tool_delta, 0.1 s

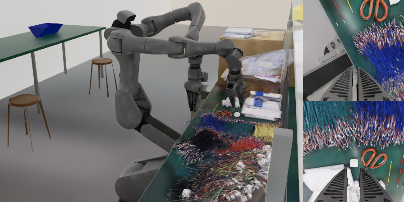R 491 727 1912, 20 93 32, -84 0 54, 36. L 234 731 1868, 0 100 1, 67 1 -74, 14. Base. Camera 797, 0 34 94, 100 0 0

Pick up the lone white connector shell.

R500500513 L513500521500500500501 B500500500
